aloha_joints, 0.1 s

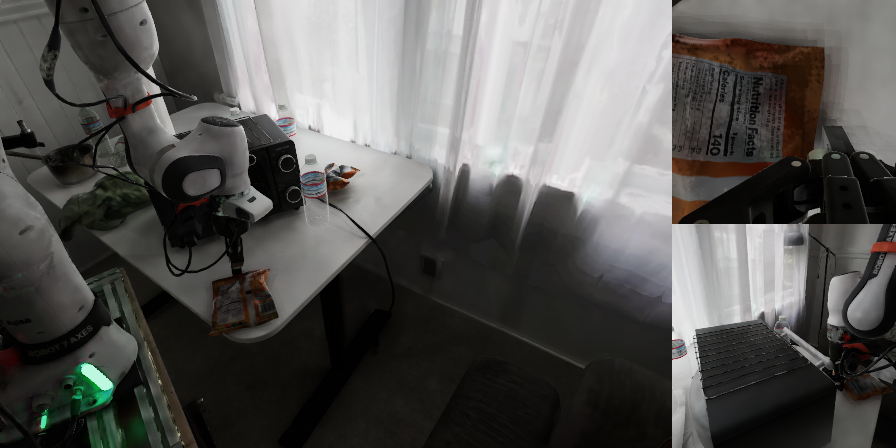R joints 14 10 1 -163 5 165 27, 295 84 21, -16 0 -99, 28 96 -5, 0. Camera 149 -575 627, 42 66 -62, 81 -58 -7
[0.238, 0.169, 0.022, -2.852, 0.091, 2.883, 0.476, 0.00]

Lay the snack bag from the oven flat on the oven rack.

[0.227, 0.141, -0.006, -2.914, 0.012, 2.918, 0.340, 0.00]
